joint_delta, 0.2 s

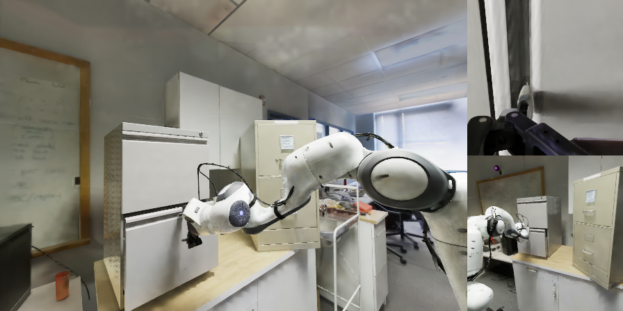R joints 11 14 7 -102 -117 169 30, 753 260 272, 93 12 -35, -35 -2 -94, 89. Camera 46 516 538, 80 -59 3, -59 -80 -2

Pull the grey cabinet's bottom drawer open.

R510381512314476473558500
